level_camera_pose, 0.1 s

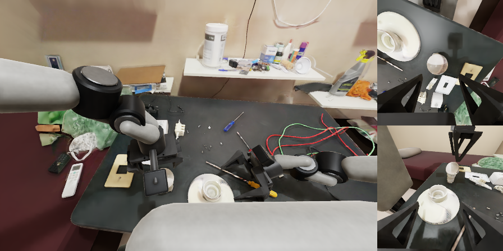R 121 417 188, -93 30 -22, -23 0 97, 89. L -80 368 204, -1 100 -3, -97 -1 -23, 79. Base. Camera 487, 0 71 70, 100 0 0
R530604297407530478477500597089 L480592301499600497403499477079 B500500500

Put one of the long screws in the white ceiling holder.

R532602306413544477472496596083 L472588305500600499404499473081
